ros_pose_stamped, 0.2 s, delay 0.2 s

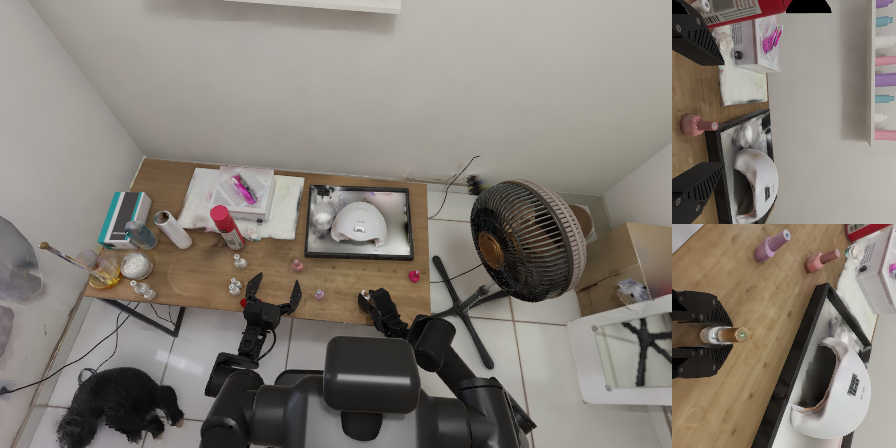R 355 -49 32, 61 36 -71, 51 -86 1, 21. L 380 229 149, 96 -15 -25, -16 -99 -1, 108. Camera 32 58 1183, 46 1 -89, 5 -100 2
right_pose: {position: {x: 0.3555, y: -0.0492, z: 0.0323}, orientation: {x: -0.890, y: -0.248, z: -0.369, w: 0.099}}
right_gripper: {position: 0.0214}
left_pose: {position: {x: 0.3798, y: 0.2293, z: 0.1491}, orientation: {x: 0.786, y: -0.067, z: 0.612, w: 0.044}}
left_gripper: {position: 0.1078}

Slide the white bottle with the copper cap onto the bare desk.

right_pose: {position: {x: 0.3612, y: -0.0187, z: 0.0315}, orientation: {x: -0.892, y: -0.240, z: -0.370, w: 0.098}}
right_gripper: {position: 0.0103}
